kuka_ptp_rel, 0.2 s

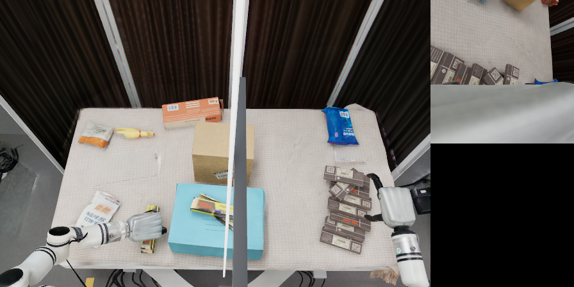R joints 8 -62 5 -91 -86 83 -5, 365 -401 202, 48 51 -71, 83 1 56, 106, tips -24 62 142, -31 155 142, -31 76 88, -43 78 70, -59 76 60. L joints -13 -85 -42 -65 15 -51 171, 310 253 23, 22 9 -97, 11 -99 -6, 51, tips 0 85 127, 17 126 149, 19 75 87, 34 77 76, 49 78 63. Camera -33 17 1200, 49 2 -87, 3 -100 -1

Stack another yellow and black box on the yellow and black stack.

L: PTP_REL {A1 1.11, A2 3.01, A3 -0.45, A4 -5.09, A5 -0.61, A6 2.40, A7 -1.77}
L: GRIP(66.0)
L: SET_thumb({thumb_x 0.4, thumb_y -1.5, thumb_z 1.9})
L: SET_index({index_x -0.1, index_y 1.9, index_z 0.2})
